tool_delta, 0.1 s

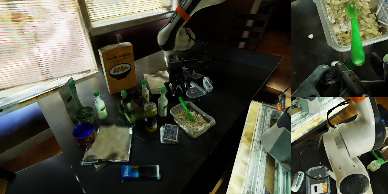R 160 460 595, 16 80 -58, -97 1 -25, 48. Camera 544, -3 60 80, 100 5 0

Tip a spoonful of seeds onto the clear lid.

R506501463500500500517
